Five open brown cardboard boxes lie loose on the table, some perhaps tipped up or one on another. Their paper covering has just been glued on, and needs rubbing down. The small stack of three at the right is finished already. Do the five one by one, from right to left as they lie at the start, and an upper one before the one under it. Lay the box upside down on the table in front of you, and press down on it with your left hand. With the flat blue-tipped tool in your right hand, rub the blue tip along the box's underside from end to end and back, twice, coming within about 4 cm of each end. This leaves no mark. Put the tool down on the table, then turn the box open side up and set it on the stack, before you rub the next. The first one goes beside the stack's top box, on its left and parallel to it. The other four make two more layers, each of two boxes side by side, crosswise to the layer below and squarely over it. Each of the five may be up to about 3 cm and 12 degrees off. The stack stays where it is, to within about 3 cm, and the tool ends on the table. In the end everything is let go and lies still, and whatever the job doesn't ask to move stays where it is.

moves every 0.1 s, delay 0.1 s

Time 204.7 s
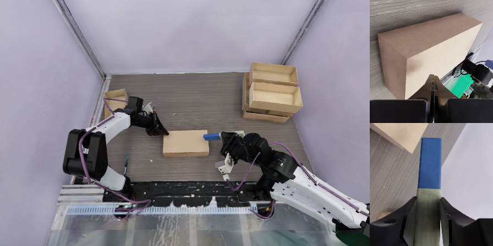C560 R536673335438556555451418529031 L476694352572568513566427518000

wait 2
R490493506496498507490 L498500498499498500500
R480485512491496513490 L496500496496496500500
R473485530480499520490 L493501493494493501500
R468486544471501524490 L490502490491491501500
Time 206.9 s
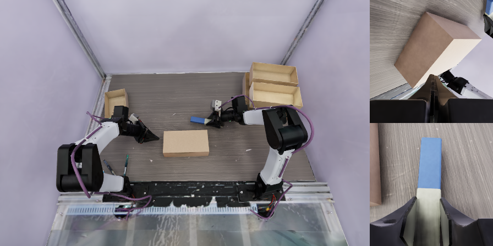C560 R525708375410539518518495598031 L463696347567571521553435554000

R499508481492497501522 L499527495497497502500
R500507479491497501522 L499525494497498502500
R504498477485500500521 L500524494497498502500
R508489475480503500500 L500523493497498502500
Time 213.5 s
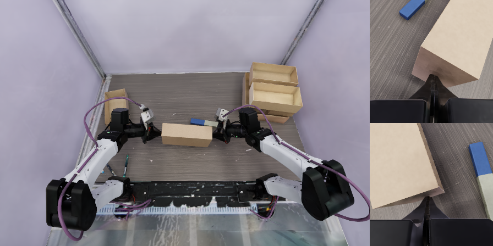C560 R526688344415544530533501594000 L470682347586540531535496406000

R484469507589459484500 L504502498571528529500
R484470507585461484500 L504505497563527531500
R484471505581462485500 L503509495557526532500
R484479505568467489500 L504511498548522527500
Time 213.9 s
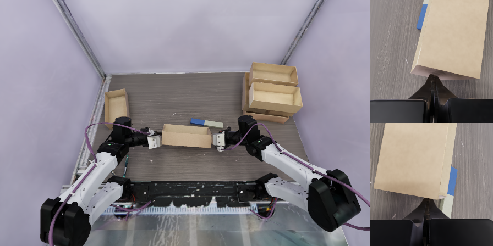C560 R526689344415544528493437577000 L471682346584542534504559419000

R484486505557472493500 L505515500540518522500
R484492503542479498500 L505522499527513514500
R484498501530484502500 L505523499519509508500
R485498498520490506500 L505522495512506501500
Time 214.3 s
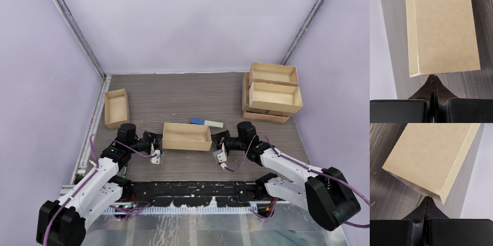C560 R526694344416547527468416544000 L471688344580548536478579443000

R486498497514494508500 L504522492507503498500
R487496496512495509500 L504520491505502497500
R488495497511495508500 L504518491505502497500
R488494498510494507500 L506512492506504496500
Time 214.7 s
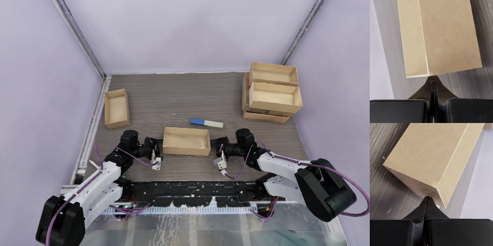C560 R526702340415546526466414538000 L470698342580549535474580445000

R487492497509493507500 L507510492506506496500
R492494497508492507500 L503508493505507496500
R498498495507490506500 L500508493504509496500
R506499494498493506500 L495501493500507493500
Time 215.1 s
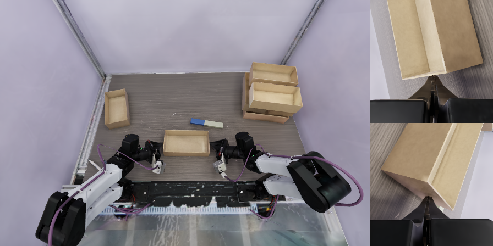C560 R525705339414544526466413536000 L470703340580550534473580446000

R512499494491498505500 L489498493496504493500
R514498496484506500500 L486497493490498491500
R512500494478512496500 L487497492484494491500
R508490489468519492500 L481489497478486487500
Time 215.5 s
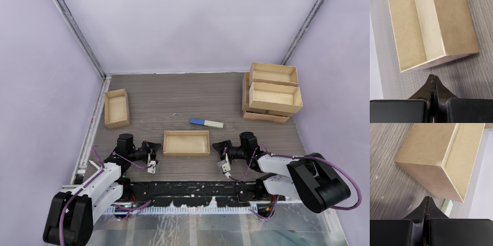C560 R530707338414544524468415541000 L466703339583547531477579443000

R507482487460525489500 L473485500472479483500
R498473486455529488514 L463481508469469482500
R495473484451532487507 L460482512468464482500
R483479481449531487513 L461481517471460483500
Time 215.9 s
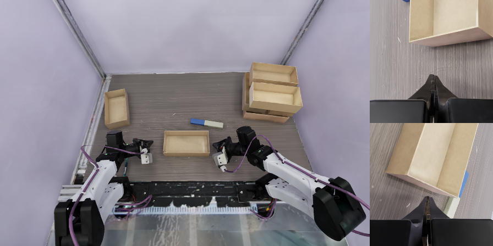C560 R528697335420555523474433570006 L456698343580544541503565424000

R475482481450530488500 L461480522474456484500
R465487483454528490516 L463484520472454485500
R459490486459526491511 L463487518470453486500
R462495491469521494517 L463486519472453486500
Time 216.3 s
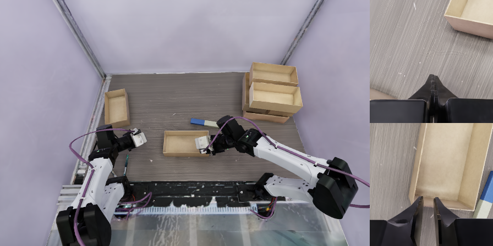C560 R517691330431572509487476596020 L447691349567546558540542419000

R465500496477516496510 L463485519474454486500
R478504500487510498516 L463485518475454487500
R485503502494505499510 L463484518475454487500
R489497505499502501507 L466484517478459489500
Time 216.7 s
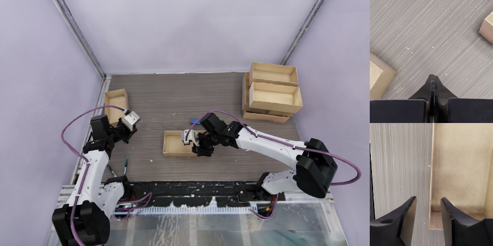C560 R509694327437578499500501600038 L439684356549555568573517434000

R490492506502501503500 L469486516481463491500
R490490507503501503500 L477491511487473494500
R490490508503501503500 L482494509492481497500
R490490508503500503500 L487497505496488499500
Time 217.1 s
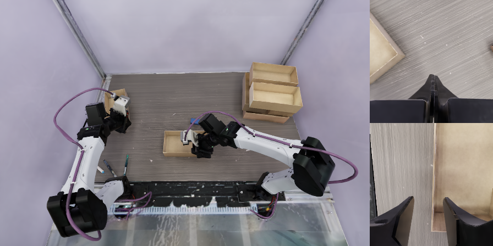C560 R509696326438579498501503600042 L432679361534564569590501456000

R490490508503500504500 L490498503498492500500
R491491507503500503500 L491498503500493501500
R493494505502500502500 L492497503501494501500
R495496504 L491497504502495502500
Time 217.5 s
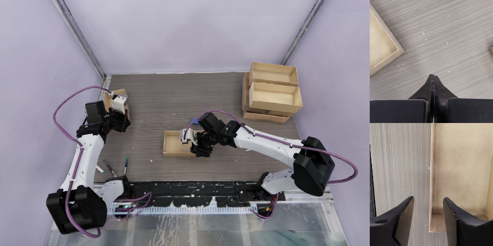C560 R507694327437578500501502600042 L432679361532566568592497460000

R496498503 L492496504502495502500
R498500502 L493496504502496502500
L494496504502497501500
L496496504503498501500
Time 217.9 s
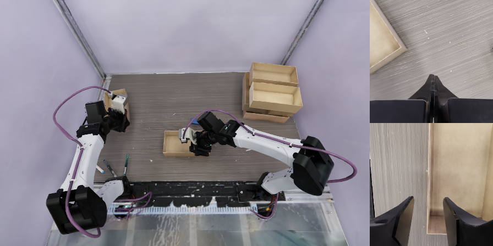C560 R506693328436577500501501600042 L430680361529567569593498463000

L497496504
L499496503
L500497502
L501498501
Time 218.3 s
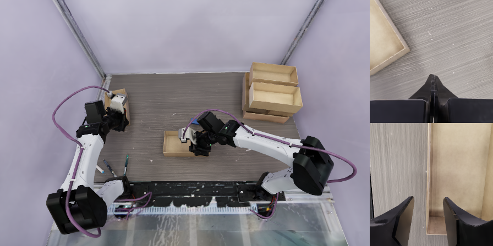C560 R506693328436577501501500600042 L429679362527566570594499465000

hold
hold
hold
hold
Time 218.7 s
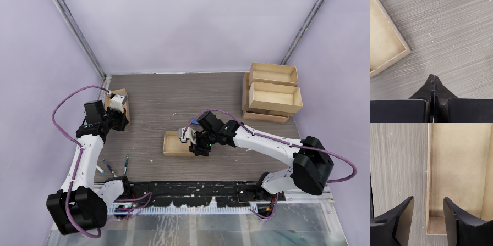C560 R506693328436577501501500600042 L429678363527565571594500465000

L501501499
hold
L501501499
L501501499
hold
R497506503501502502500
R492511506502503503500
R489525505503504503500
R490540502502504501500
R494546497500503499500
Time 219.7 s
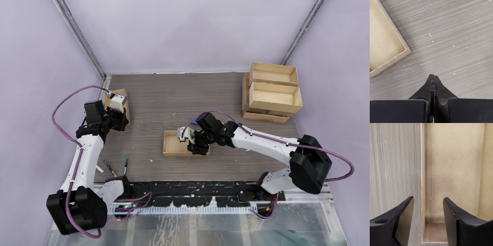C560 R503696330434575504503498600042 L429678363527565571594500465000

R497543497499502499500
R498526498500501500492
R499514497500499501492
R501505496500499500492
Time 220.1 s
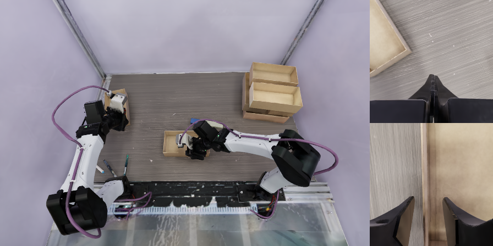C560 R502707329436577503505500600038 L429678363527565571594500465000

R504504495
R508505493498499497466
R511505491496499496468
R513491489495499495480 L499501499
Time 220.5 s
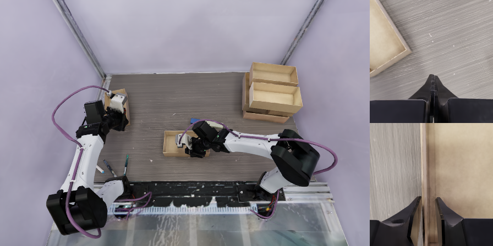C560 R501707329435576504504499600012 L429678363527565571594500465000

R516477487495499494500 L498501500499498500500
R521455491495502493500 L491500512497490500500
R524437496496506495500 L483500525494483500500
R533428511498513497499 L473508546485473501500
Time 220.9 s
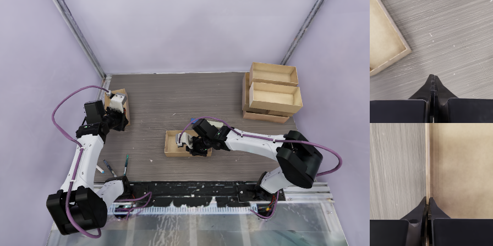C560 R504702327439579501505503600003 L429678364525566571595499468000

R545430521499519498499 L467516561478466501500
R564442531498527497499 L464523572474462502514
R574451533497530496499 L463527573473461502513
R576454534497532497499 L468528563478467503526
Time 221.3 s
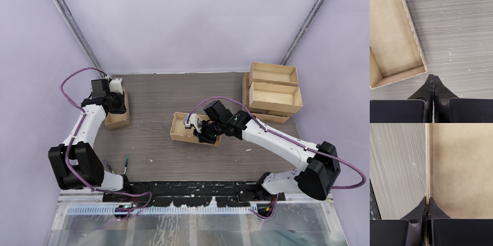C560 R514679337439578515524501597003 L422682385507579561600496494007

R575453535497531498499 L474530553482473503515
R573453536498531498499 L483529527487483502525
R572454537498532498499 L490525512491490502516
R572460538498533498499 L494517499494495502511
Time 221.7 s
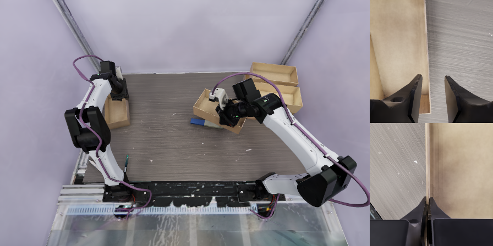C560 R537664351448577535557501582003 L416690404494587549598497517036

R573467540497534499499 L495508498496497502500
R576477543496535499499 L496505499497498502500
R577481544497536499499 L496506499497498502500
R579484549500537500499 L496506500497498502500
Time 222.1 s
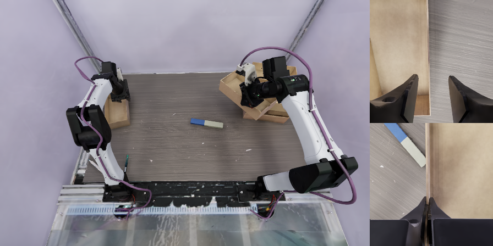C560 R560652367464577553583500556003 L416691404493588547598497519042

R581486553503538500499 L496506500497498502500
R580490550502538500499 L497506500498498502500
R579493547501537500499 L498504499
R576495547501535499499 L499502499
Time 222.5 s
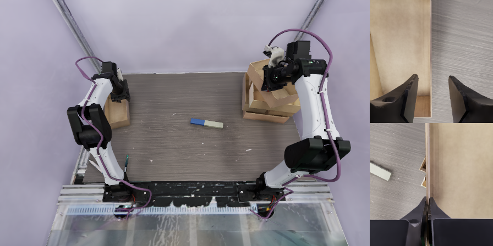C560 R582650381484578561597501525003 L415693404492589545598499520042

R576496546502535499499
R564504538502529499499
R552511529501523499499
R531513512500514499499
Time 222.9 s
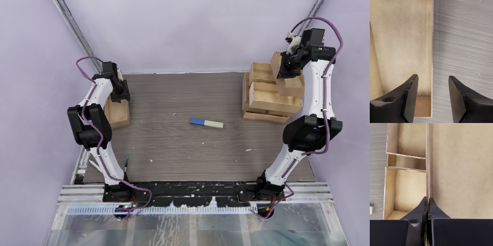C560 R606651398506577563599501490003 L415693404490589545598500521042

R519508506501508499499
R510499502503504498499
R508497501503502498499
R507497499502502498499
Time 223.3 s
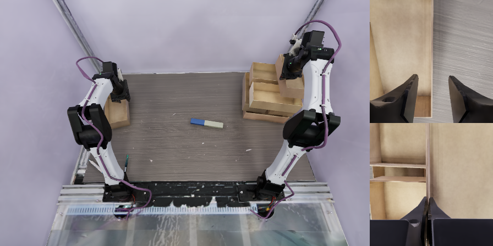C560 R611656400510579561598501482003 L415693404490589545598500521042

R507495499502502498499
R506495499502502498499
R507495499502502498499
R506495499502502498499
R504495498
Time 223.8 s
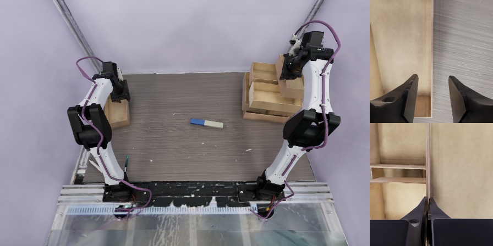C560 R611656401511578561598501481003 L415693404490589545598500521042

R503495498
R502493497
R501492498
R500493498
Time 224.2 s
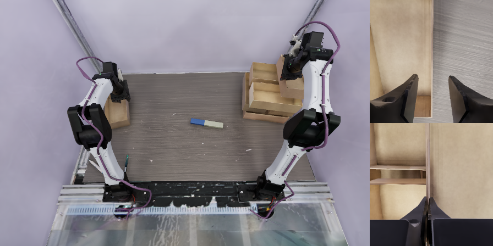C560 R612656401512578561598500480003 L415693404490589545598500521042

R499495499
R499498499
hold
R499503500
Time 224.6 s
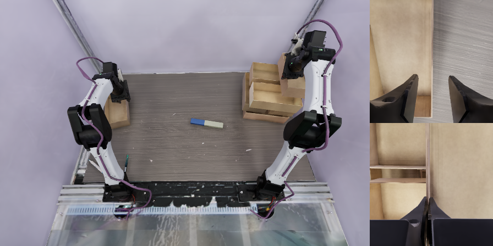C560 R612654400513577563598500480003 L415693404490589544598500521042

R499503501
R499502500
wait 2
R501502504502499499499 L499506504501501500500
R503504506503500498499 L499512509503501500500
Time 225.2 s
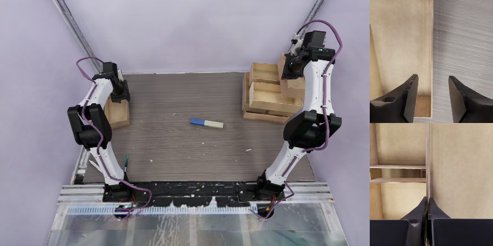C560 R612654400513577562598500480003 L415693404490589545598500521042

R504510505503500498499 L497525512503502500500
R504512504503500497499 L496537513502502500500
R503510502503500498499 L496542511
R502507501503500498499 L498542509499502500500
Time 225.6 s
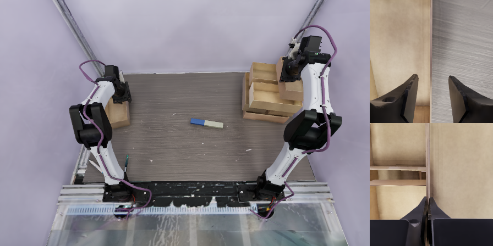C560 R612660400513578562598499480003 L415700406491588546598499521042

R501501501502499499499 L497526507500502501492
R500501498500499500499 L497511507501501501492
R499500495497499501525 L497501503501501501492
R498500491496499501525 L498498500
